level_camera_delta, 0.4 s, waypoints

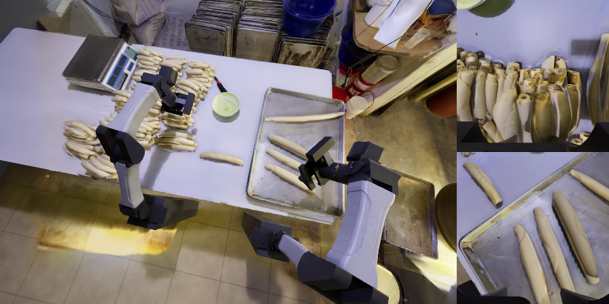R 300 601 111, -35 85 39, 77 2 64, 74. L -291 683 469, 5 97 23, -27 24 -93, 48. Camera 794, -1 95 31, 100 1 0

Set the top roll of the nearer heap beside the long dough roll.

R500500500500500500500 L500526498494500502499
